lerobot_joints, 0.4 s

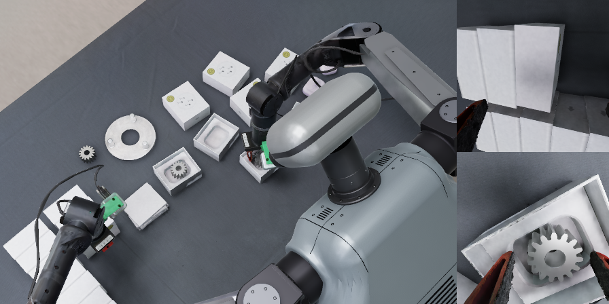R joints 18 155 -66 -16 -85 -60, 327 -87 38, -15 8 -99, 51 86 -1, 57. L joints -33 114 -58 22 77 27, 419 374 145, 25 1 -97, -97 -6 -25, 91. Camera -81 399 1390, 32 -28 -90, -66 -75 0
{"right_j1.pos": 17.9, "right_j2.pos": 155.0, "right_j3.pos": -65.9, "right_j4.pos": -16.5, "right_j5.pos": -85.3, "right_j6.pos": -60.4, "right_grip.pos": 62, "left_j1.pos": -33.0, "left_j2.pos": 114.1, "left_j3.pos": -57.8, "left_j4.pos": 21.7, "left_j5.pos": 77.2, "left_j6.pos": 27.5, "left_grip.pos": 100}

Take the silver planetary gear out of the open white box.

{"right_j1.pos": 17.8, "right_j2.pos": 155.0, "right_j3.pos": -66.2, "right_j4.pos": -16.4, "right_j5.pos": -84.8, "right_j6.pos": -60.8, "right_grip.pos": 0, "left_j1.pos": -33.0, "left_j2.pos": 114.1, "left_j3.pos": -57.8, "left_j4.pos": 21.7, "left_j5.pos": 77.2, "left_j6.pos": 27.5, "left_grip.pos": 100}
